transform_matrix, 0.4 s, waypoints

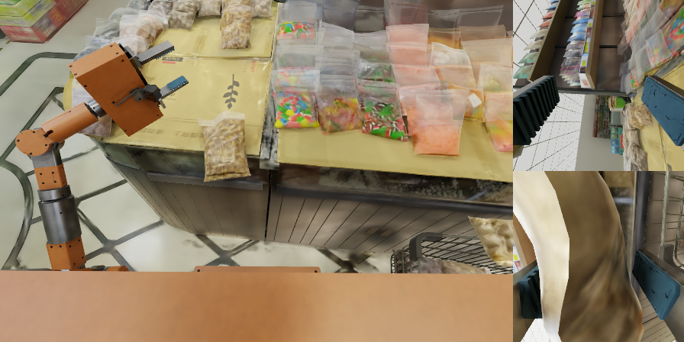R 187 -562 71, 92 -18 -35, -34 10 -93, 59. L 512 175 263, 62 -78 10, 6 -8 -99, 73. Base. Camera 63 0 575, 53 0 -85, 1 -100 0
right matrix: -0.205 -0.341 0.917 0.187 -0.978 0.103 -0.180 -0.562 -0.033 -0.934 -0.355 0.071; gripper: 0.059
left matrix: -0.783 0.064 0.619 0.512 -0.622 -0.082 -0.779 0.175 0.001 -0.995 0.104 0.263; gripper: 0.073
base: 0.000 0.000 0.000

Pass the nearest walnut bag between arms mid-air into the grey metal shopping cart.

right matrix: -0.220 -0.365 0.905 0.175 -0.975 0.088 -0.202 -0.571 -0.006 -0.927 -0.375 0.072; gripper: 0.018
left matrix: -0.783 0.066 0.619 0.512 -0.622 -0.083 -0.778 0.175 0.000 -0.994 0.106 0.263; gripper: 0.072
base: 0.000 0.000 -0.001
